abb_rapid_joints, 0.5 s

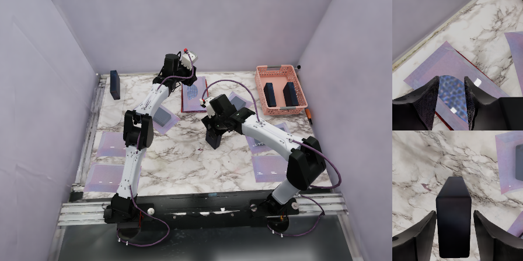R joints 37 94 74 -36 1 -1, 315 -66 128, 44 34 -83, 61 -79 0, 51. L joints -19 145 132 -11 24 9, 624 18 146, 65 -67 -37, -72 -70 1, 34. Camera -148 45 959, 49 -3 -87, -4 -100 1
T_ROB_R: MoveAbsJ [37.1,94.0,73.9,-35.9,0.9,-0.7], vmax, fine, tool0;
T_ROB_R: g_MoveTo 51.5;
T_ROB_L: MoveAbsJ [-19.2,144.5,132.3,-11.1,23.9,9.5], vmax, fine, tool0;
T_ROB_L: g_MoveTo 33.7;

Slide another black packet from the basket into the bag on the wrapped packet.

T_ROB_R: MoveAbsJ [37.0,94.3,75.1,-37.6,0.7,-0.6], vmax, fine, tool0;
T_ROB_R: g_MoveTo 51.3;
T_ROB_L: g_MoveTo 34.0;
